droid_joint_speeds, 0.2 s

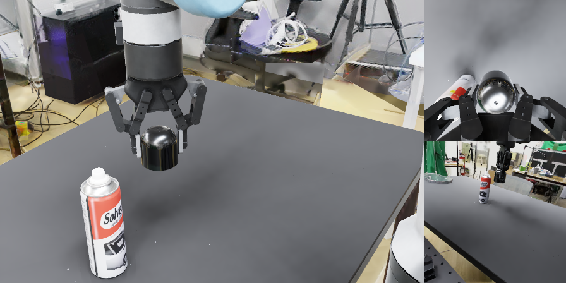R joints -197 -84 118 -123 -90 23, 485 -4 172, -1 0 -100, -64 -77 0, 48. Camera 10 475 535, 55 -69 -47, -78 -62 0

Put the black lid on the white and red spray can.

[0.38, -0.02, -0.31, 0.33, 0.00, 0.38, 0.90]
